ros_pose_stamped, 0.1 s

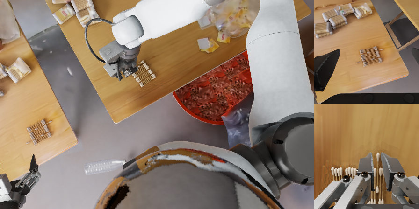R 433 -73 21, -3 18 -98, 99 11 -1, 14. L 302 329 202, 80 -22 -55, -27 -96 0, 98. Camera 93 -12 1006, 18 -10 -98, -50 -87 0
right_pose: {position: {x: 0.4330, y: -0.0733, z: 0.0208}, orientation: {x: -0.666, y: -0.740, z: -0.058, w: 0.072}}
right_gripper: {position: 0.0144}
left_pose: {position: {x: 0.3025, y: 0.3291, z: 0.2015}, orientation: {x: 0.873, y: -0.119, z: 0.469, w: 0.064}}
left_gripper: {position: 0.0984}

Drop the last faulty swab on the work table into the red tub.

right_pose: {position: {x: 0.4362, y: -0.0754, z: 0.0118}, orientation: {x: -0.666, y: -0.740, z: -0.057, w: 0.068}}
right_gripper: {position: 0.0152}
